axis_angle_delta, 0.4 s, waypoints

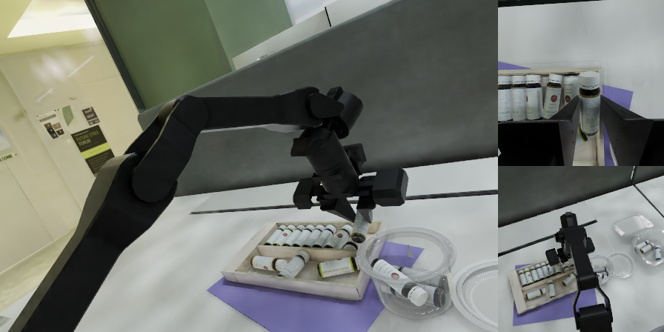R 557 -137 65, 32 -2 -95, -7 -100 0, 22. Camera 74 -336 359, 75 61 -25, 51 -78 -37

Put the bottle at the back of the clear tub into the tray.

position: 0.2 0.0 -2.5; rotation: 0.21 0.98 0.00 0.7; gripper: 2.0
